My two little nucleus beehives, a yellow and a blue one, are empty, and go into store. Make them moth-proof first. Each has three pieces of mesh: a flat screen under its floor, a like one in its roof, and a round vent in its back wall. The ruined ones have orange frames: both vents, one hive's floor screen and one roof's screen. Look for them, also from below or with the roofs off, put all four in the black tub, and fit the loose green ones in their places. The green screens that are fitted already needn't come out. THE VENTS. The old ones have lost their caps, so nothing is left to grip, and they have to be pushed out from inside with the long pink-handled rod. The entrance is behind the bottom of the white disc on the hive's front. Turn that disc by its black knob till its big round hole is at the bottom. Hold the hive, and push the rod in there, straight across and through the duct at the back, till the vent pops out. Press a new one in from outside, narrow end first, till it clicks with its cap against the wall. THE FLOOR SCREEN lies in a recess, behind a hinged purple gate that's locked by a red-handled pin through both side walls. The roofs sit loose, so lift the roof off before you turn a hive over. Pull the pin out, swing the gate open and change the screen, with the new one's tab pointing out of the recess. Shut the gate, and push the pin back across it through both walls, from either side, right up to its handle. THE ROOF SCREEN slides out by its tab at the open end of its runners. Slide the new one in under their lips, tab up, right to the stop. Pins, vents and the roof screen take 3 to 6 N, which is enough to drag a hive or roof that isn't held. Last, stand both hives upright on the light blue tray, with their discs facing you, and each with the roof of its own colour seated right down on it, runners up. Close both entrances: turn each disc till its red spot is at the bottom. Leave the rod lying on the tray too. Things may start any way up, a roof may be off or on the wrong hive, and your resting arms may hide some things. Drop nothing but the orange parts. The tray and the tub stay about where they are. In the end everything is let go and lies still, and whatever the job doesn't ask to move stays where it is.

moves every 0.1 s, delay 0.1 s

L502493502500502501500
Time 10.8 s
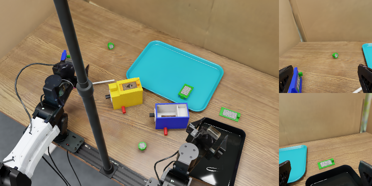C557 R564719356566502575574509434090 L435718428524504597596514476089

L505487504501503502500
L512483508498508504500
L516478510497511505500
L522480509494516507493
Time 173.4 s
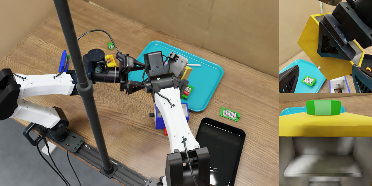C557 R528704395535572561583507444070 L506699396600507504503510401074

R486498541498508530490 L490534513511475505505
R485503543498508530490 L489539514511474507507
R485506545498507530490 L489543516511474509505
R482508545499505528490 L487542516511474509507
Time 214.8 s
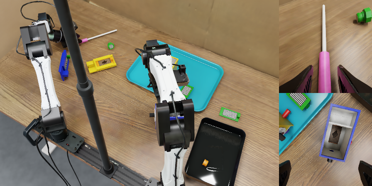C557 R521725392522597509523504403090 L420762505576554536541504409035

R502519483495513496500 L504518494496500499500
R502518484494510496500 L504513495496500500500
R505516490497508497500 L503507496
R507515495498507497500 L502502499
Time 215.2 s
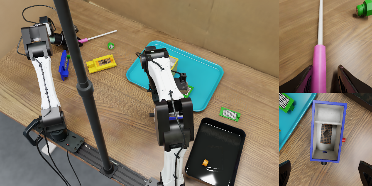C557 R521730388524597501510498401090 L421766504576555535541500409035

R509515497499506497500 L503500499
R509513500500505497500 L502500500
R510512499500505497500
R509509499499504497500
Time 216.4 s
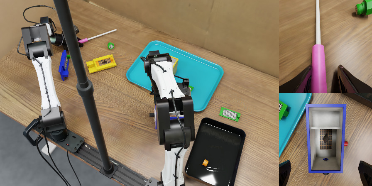C557 R524735388524597501503500400090 L421767504576555534541500409035

R505504499
R504502499
R503502499
R502502499
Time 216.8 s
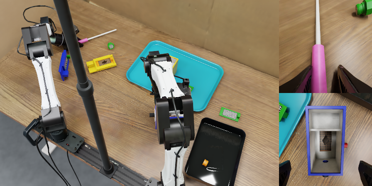C557 R525736388526597500503499400090 L421767504576555534541500409035

R501501499
hold
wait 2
R500503500 L493486504503499500500
R501506500 L486473508505498501500
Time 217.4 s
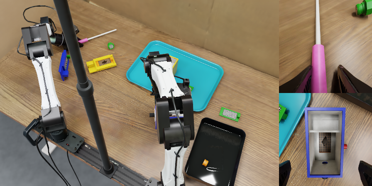C557 R525737388527596499503498400090 L421767503576555534541499409035

R501506500 L485470509506498501500
R502511501 L487464508507499501500
R503516501 L487460504506499501500
R505521500 L489461500504499500500
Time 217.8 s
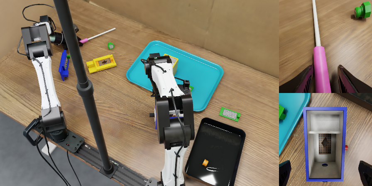C557 R526739388527596500503499400090 L421765503576556533541497409035

R505522500500500499500 L490460499504500500500
R505521500 L491462501507500501500
R505519500 L491466505509501502500
R505517500 L490469506509500501500
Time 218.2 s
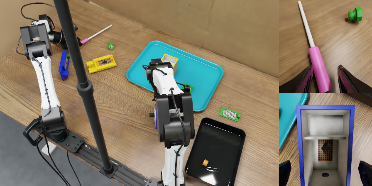C557 R528747388527596500503499400090 L421762501577557530541492409035

R505516500 L491472506509500501500
R505515500 L490473506509500501500
R504513500 L490473506509500501500
R503511500 L492476505508500501500
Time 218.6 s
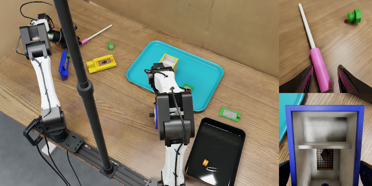C557 R530753388528596500503499400090 L420759501576556531541495409035

R502507501 L496483504505500500500
R502506501 L500493502
R502507501
R502508501 L501503500
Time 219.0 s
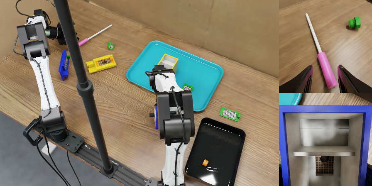C557 R530755388528596500503499400090 L418754502576555534541500409035

R502507501 L500503500
R502506501 L500503500
R501504501 L500503500
L501503500
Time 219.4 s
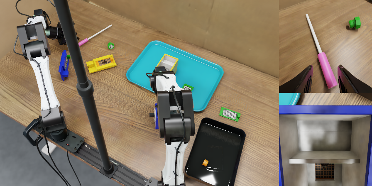C557 R531757388528596500503499400090 L418754502576555534541500409035

L500503500
L500503500
L501504499
L501505498
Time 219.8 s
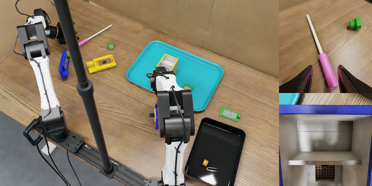C557 R531758388528596500503499400090 L418753503576555535541501409035

L501505498
L501505498
L501505498
L501505498
L501505498
L501505498
L501504498
L501504498
L501504498
L501504498
L500503499
L500503500
L500502500
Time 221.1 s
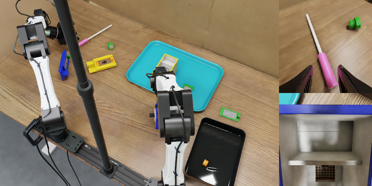C557 R531758388528596500503499400090 L418754502576555534541500409035

L500502500
hold
hold
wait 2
R500499500500500500460
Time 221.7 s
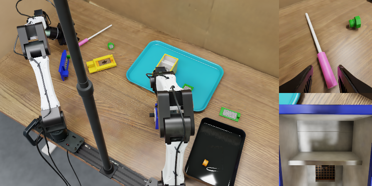C557 R531758388528596500503499400090 L418754502576555534541500409035

R500499500500500500460
R500500500501500500460
R500500500500500500460
R500499500500500500460
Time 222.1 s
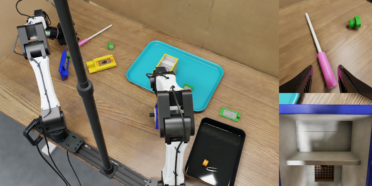C557 R531758388528596500503499400070 L418754502576555534541500409035

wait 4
R499488505503500501490 L513500496497500498500
R499476510505500501490 L526502492493500496500
R499469510506500501490 L531491485490498493500
R498463512507500501490 L536476480489497491500
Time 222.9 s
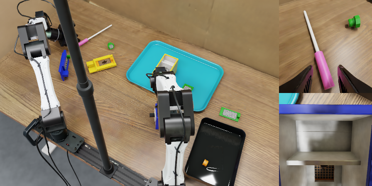C557 R531758388528596498503497400070 L421757501577555532542494409035

R498465515508499501490 L525467486494497493500
R487455516511499504490 L523449483496495492506
R477445515513499507490 L526443474495494490506
R474438516515499508490 L529446465492494489506
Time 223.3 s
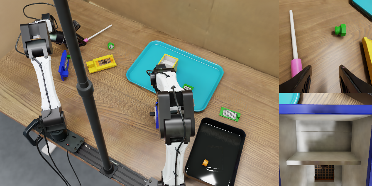C557 R530751387526596497503496400070 L429753493580552529546478414041

R473436520518499509490 L528450464492495489500
R474439518517498509490 L524457465493495490500
R473442519517498509490 L521462464493496491500
R470443522519498510490 L520463462493496491500
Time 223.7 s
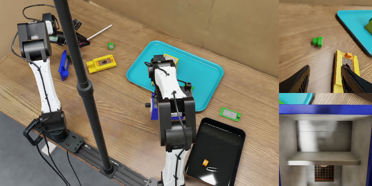C557 R525740390521598506504505400070 L436743483583547529548467419044

R468444524520498511490 L520464463495497492500
R466449528520497511490 L519465462495497492507
R464454533520497512490 L518467461495497492507
R462458538520497512490 L517468460495497493500
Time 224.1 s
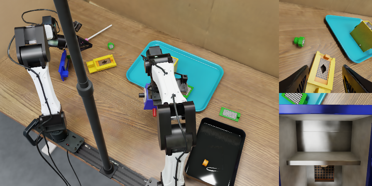C557 R518731396513597518506518402070 L441736471585544529548456424049

R470464529516498510490 L513475472497498495500
R470469529515498510490 L512476472498498495500
R468473533515497511490 L513478466497498495500
R463470539516497512490 L514477459496498494500
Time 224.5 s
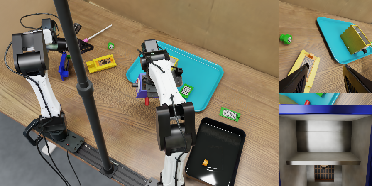C557 R512725405506595531505531405070 L444730461586541530549449429050

R461471540516496512490 L514475460498498494506
R460472540517496512490 L514478461498499494506
R461474539516496512490 L513482462497499495500
R461477539515496512490 L514489471497498496500
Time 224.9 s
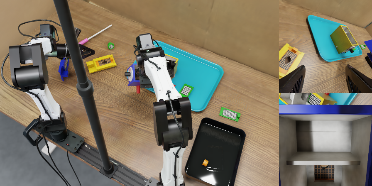C557 R502723418496589545504545411070 L447724448587538531548443434056

R461478541515496512490 L515494477497498498500
R462478540515496512490 L514499482496498499500
R464481540515496511490 L514499491497498500500
R466482541515496511490 L513498499500498500500
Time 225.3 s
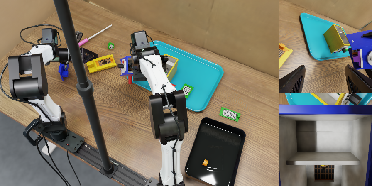C557 R495725430489583555502555417070 L452723443588536531547440436056

R468482540514496510490 L513497503
R470485540513496509490 L508498501
R471485542514496509490 L505498499500498500500
R471485542514496508490 L502498500
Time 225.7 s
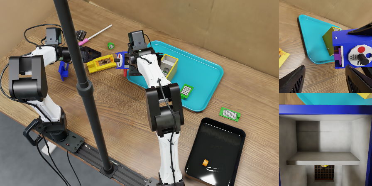C557 R491730441485578561500562422070 L454722444588535531547439436056

R474486535512496507490 L502500498
R476485529511496506490 L502500497
R477482525510496506490 L502500496
R478478522510496506490 L502500496502500502500
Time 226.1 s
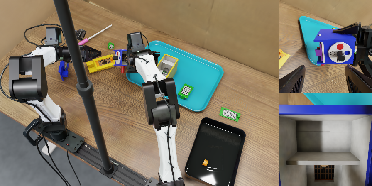C557 R488737451483574565499566425070 L454723445588535532547438437056

R479474519510497506490 L502499497503500502500
R480473516509497505490 L501497499503500501500
R480473514508497505490
R480473513508497505490
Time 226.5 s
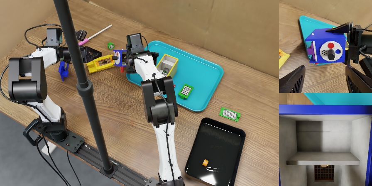C557 R487740453482573566499567426070 L455722444588535533548440436056

R481474513508497505490
R481474513508497505490
R481475513508497505490
R481472512508497505490
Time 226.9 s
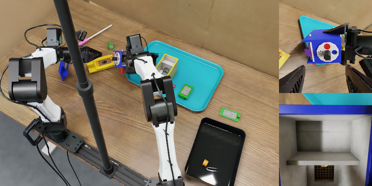C557 R487742454482573566498567426070 L455722444588535533548440436056

R481469511508496505490
R481467511508496505490
R482466511508496505490
R482467511508497505490
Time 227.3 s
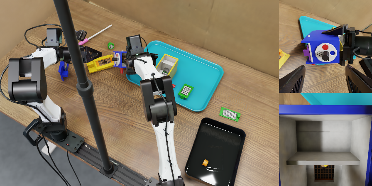C557 R487743454482573566498567426070 L455722444588535533548440436056

R482467510508497505490
R484472508507497504490
R489480504505498503490
R495487502502499502490
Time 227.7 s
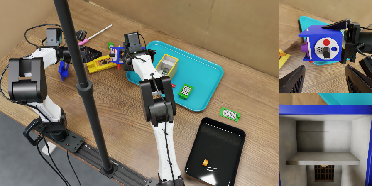C557 R482738457478569569498571429070 L455722444588535533548440436056

R500491501
R501492501
R502496499
R502497499
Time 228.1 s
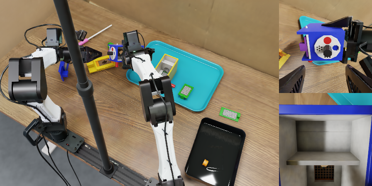C557 R481736457477568570498571430070 L455722444588535533548440436056

R502497499
R502497499
R502496500
R501496500
R501496500
R501496500
R501496500
R501496500
R501496500
R501496500
R500496500
R500496500
R500497500
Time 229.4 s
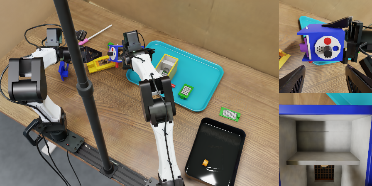C557 R482736457477568569498571430070 L455722444588535533548440436056

R500498500
hold
hold
hold
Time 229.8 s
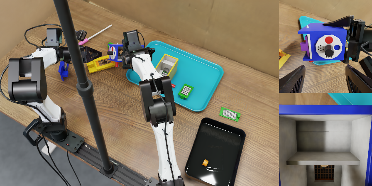C557 R482735457477568570497571430070 L455722444588535533548440436056

hold
L500500500516507506500
L500500500533513513500
L500500500546518517500
L500500500552520520500
L500500499555522521500
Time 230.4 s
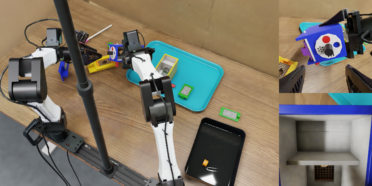C557 R482735457477568570497571430070 L455722444588535533543474413056

L500500500557522522500
L501500500543517517500
L502501500529511511500
L503501501522508509494
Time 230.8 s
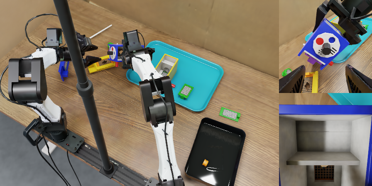C557 R482735457477568570497571430070 L455722444587535533527520406056

L504502501520508508494
L506502502520508509492
L506503502521507510494
L507505503521507510492
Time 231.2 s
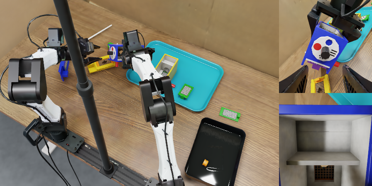C557 R482735457477568570497571430070 L457722444588535532514545412045

L506506503520506510495
L506506504518505509493
L506507504516504509495
L508507504513504508495
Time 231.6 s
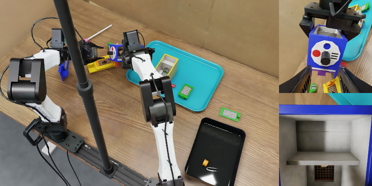C557 R482735457477568570497571430070 L460722445588535533505562422037

L509509505511503507500
L510510506507501505500
L508514507502499504500
L507516507497498503500
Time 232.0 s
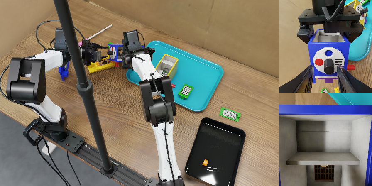C557 R482735457477568570497571430070 L464721446588534534497574433033

L505516507496498503500
L505514507495497502500
L506512507496497501500
L503511506495497501500
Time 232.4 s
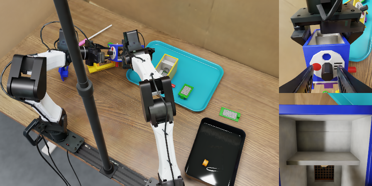C557 R482735457477568570497571430070 L467723447588535533495576435033

L502513505493497501500
L502513505493497501500
L501511505494497501500
L500509505495497501500
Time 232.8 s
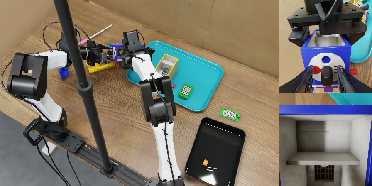C557 R482735457477568570497571430070 L468724447588535533495575434033

L499508505495497501500
L499508504495497500500
L499508504495497500473
L499509504495497500473
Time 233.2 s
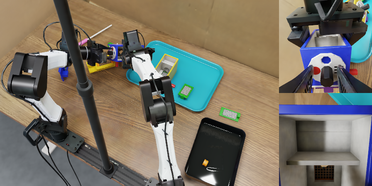C557 R482735457477568570497571430070 L468724447587535533495575434025

L499507503495497501489
R500502499 L498506503496497501492
L498506503497498501492
L498505503498498501492
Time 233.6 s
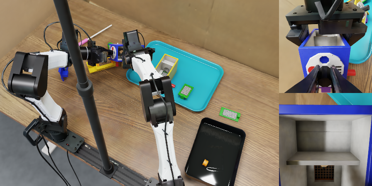C557 R482735457478568570497571430070 L469725447588535533496573432016

L498504503481492495490
L498503503464484488490
R499499501 L498502503451479483490
R499498501 L498503503444476480490
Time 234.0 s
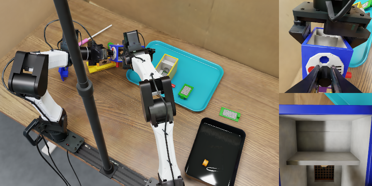C557 R482736457478568570497571430070 L469725447588536532506559419015

R498498501 L498502503440475479490
R498498501 L498503502438474478490
R499498501 L498503501437474477490
R499498502 L498503501437474477490
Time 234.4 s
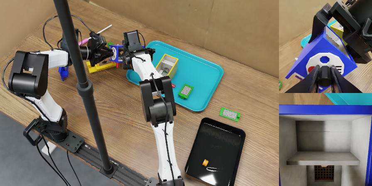C557 R482736457477569569498571429070 L469725448587536533537495407015

R500498502 L498503500437474476490
R499497502 L499503499437475476490
R499498502 L499503498437475476490
R499498502 L500502498437475476490
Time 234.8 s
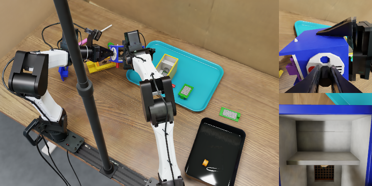C557 R482736456476569569499571429070 L468725449587536534550436441015

R500498502 L500502498437475475490
R500498502 L500502498437475475490
R499498501 L500501497437476475490
R499498501 L501501497438476475490
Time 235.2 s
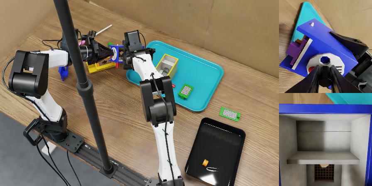C557 R482736457476568569499571429070 L468726449586536535540409496015

R499498501 L501499497438476475490
L501499496438476474490
L501498496456484481490
L501498496474491488490
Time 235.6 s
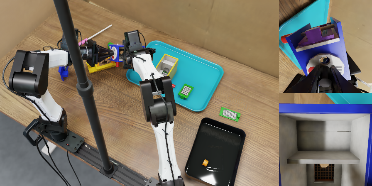C557 R482736457477568570497571430070 L468726449586537536512418556015

L502498496488497494490
L502497495495500496490
L501497495498501497490
L502497495
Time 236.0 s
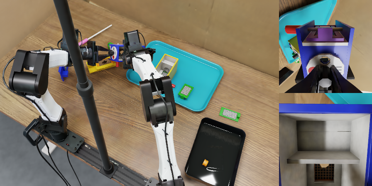C557 R482736457478568570496571430070 L468726450586537536502428570015

L502497496
L501497496501503499490
L501497496501503499490
L502497496502503499490
L502497496502503499490
L501497496501502499490
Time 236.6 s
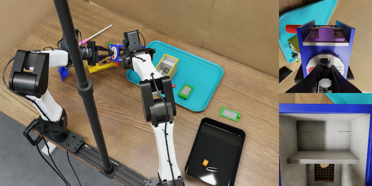C557 R482736457478568570496571430070 L468726449586537536501429570015

L501497496
L502497497
L502497497
L502497497
L502498497
L502498497
L502499497
L502498497500502499521
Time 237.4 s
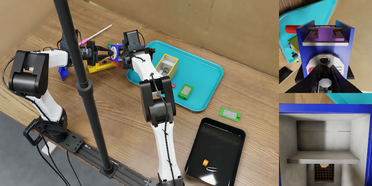C557 R482735457478568570497571430070 L467726449586537536501428570015

L502498497500502499521
L502499499501501500514
R503504499 L498500506502497502500
R503505499 L497502508501496503500
